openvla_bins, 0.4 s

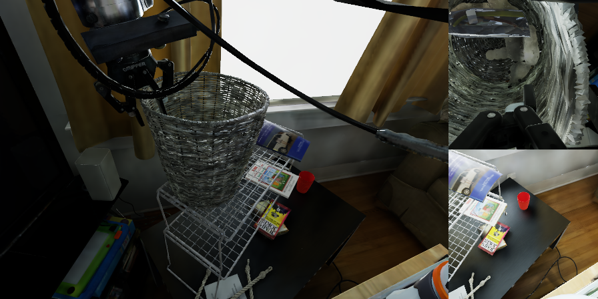R -146 -68 446, 11 74 67, -81 45 -37, 46. Camera 868, 5 -79 -61

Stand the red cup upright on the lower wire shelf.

127 121 122 128 129 127 240
